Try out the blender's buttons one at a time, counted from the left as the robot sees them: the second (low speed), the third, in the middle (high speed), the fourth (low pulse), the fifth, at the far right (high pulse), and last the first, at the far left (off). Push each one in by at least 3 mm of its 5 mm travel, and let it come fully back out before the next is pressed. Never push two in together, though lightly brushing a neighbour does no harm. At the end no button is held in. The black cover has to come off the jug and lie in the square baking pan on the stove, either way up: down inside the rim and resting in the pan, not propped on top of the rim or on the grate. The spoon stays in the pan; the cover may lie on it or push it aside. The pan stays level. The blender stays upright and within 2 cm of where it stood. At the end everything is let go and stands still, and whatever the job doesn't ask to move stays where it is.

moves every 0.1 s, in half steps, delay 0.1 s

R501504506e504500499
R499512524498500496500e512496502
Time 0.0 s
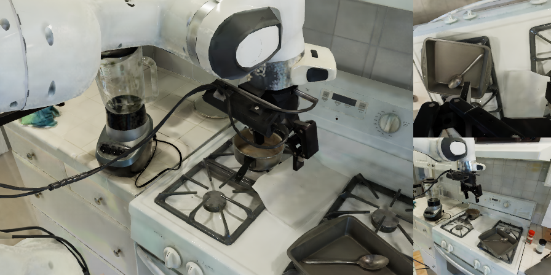C536 R529618394514599505435505576085e425553317

R497526553495498493500e525494505
R491542590494498485500e540490511
R480558626493496479500e553486517
R460572658497492474500e562486528
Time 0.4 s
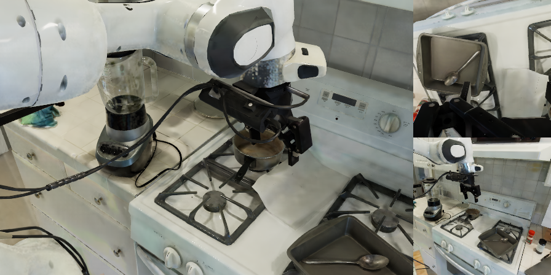C536 R527622404519598503434510575085e429552319

R433584684500488472500e568486540
R401592702507482473500e567488552
R364600711513476474500e562490563
R325606710517472478500e556494574
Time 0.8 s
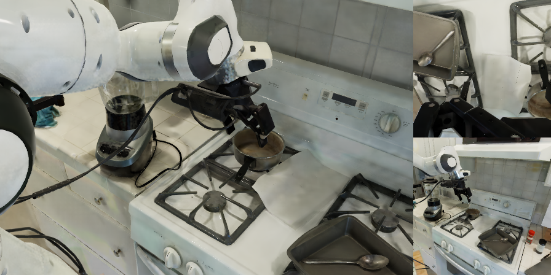C536 R513635434532595507430518569085e437550325

R369576644514480486500e537498556
R343578631517476492500e528500559
R316580622520472495500e518504562
R265590621524466499500e511506569
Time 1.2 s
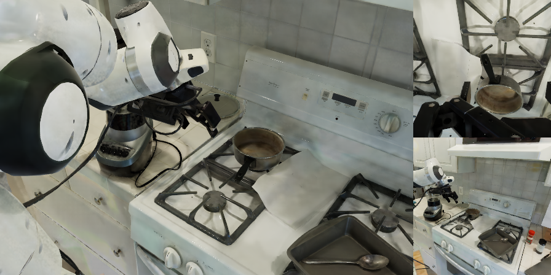C536 R488648457536591520422518560085e442550334

R315572582516474500500e507506554
R310574561515474504500e501508554
R316568546515474508500e496508551
R309568533515474510500e492510549
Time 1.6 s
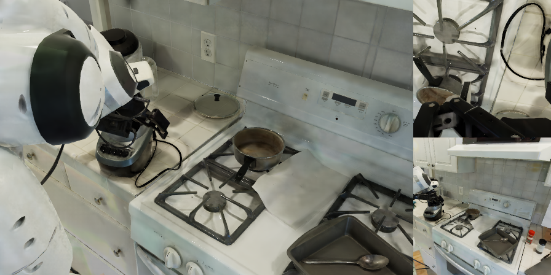C536 R455660469530590533413512549085e443550342

R325562516511478511500e491508543
R376544506507484509500e492506531
R436524504505492505500e496504517
R478508505504496503500
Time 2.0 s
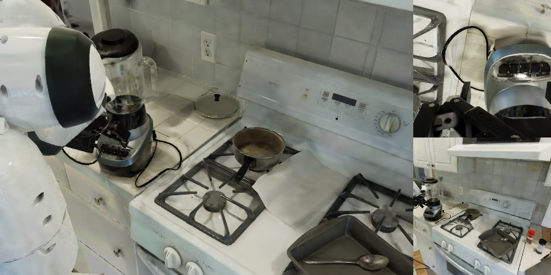C536 R432668470522590538409506540085e442552347

R499500504
R502498504
R502498504
R504498501
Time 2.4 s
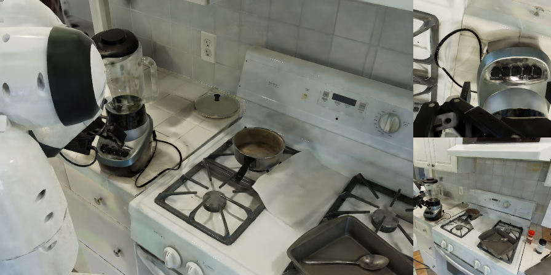C536 R431668471522589539408505539085e442552348

R504500501
R504500499
R504500499
hold
